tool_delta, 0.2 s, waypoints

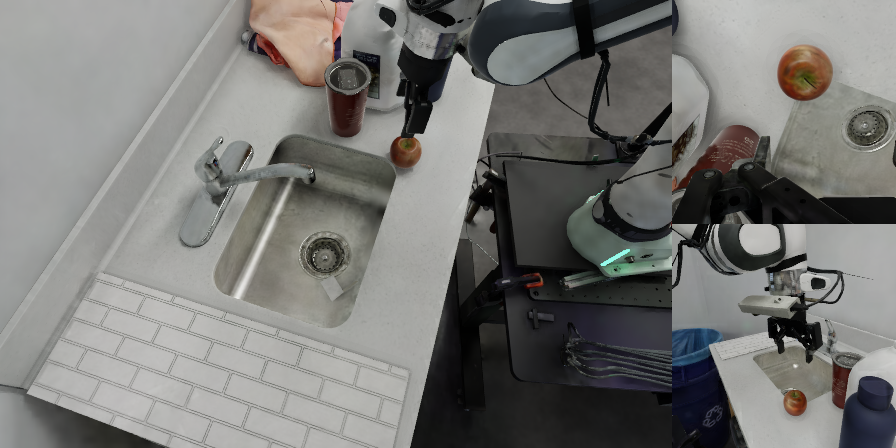R 118 591 512, -9 100 3, 2 3 -100, 87. Camera 747, 0 89 45, 100 0 0

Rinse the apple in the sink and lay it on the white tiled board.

R526492539500500499501
